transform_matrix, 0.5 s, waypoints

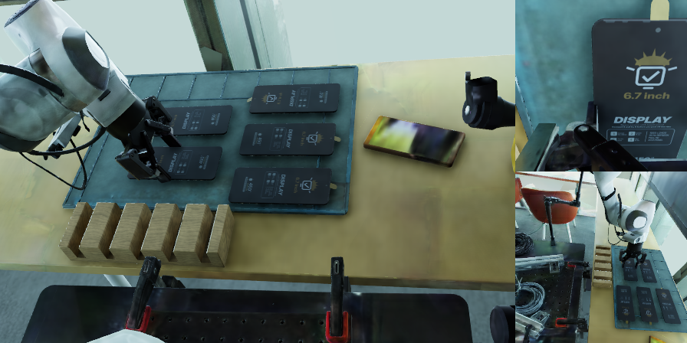R 579 199 13, 1 -31 -95, 100 1 1, 72. Camera -4 -198 714, 61 25 -75, 17 -97 -19
matrix: -0.008 1.000 0.011 0.579 0.949 0.011 -0.315 0.199 -0.315 0.008 -0.949 0.013; gripper: 0.072

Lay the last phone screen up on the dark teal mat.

matrix: -0.020 1.000 0.002 0.578 0.950 0.020 -0.312 0.200 -0.312 -0.004 -0.950 0.038; gripper: 0.088
